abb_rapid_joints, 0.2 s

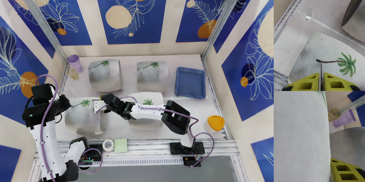R joints 66 113 78 9 13 -45, 266 204 179, 56 71 -43, 70 -12 71, 15. L joints 15 53 82 -84 2 -15, 180 347 314, 56 12 -82, 45 -87 18, 3. Camera -153 -22 988, 50 1 -86, -2 -100 -2
T_ROB_R: MoveAbsJ [66.5,112.6,77.7,9.1,13.1,-44.7], vmax, fine, tool0;
T_ROB_R: g_MoveTo 14.7;
T_ROB_L: MoveAbsJ [15.3,52.9,81.6,-83.7,1.6,-14.6], vmax, fine, tool0;
T_ROB_L: g_MoveTo 3.3;

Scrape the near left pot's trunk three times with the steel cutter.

T_ROB_R: MoveAbsJ [66.8,112.4,77.7,8.9,13.1,-44.8], vmax, fine, tool0;
T_ROB_R: g_MoveTo 12.1;
T_ROB_L: MoveAbsJ [20.9,53.3,81.4,-82.3,3.9,-14.0], vmax, fine, tool0;
T_ROB_L: g_MoveTo 0.0;
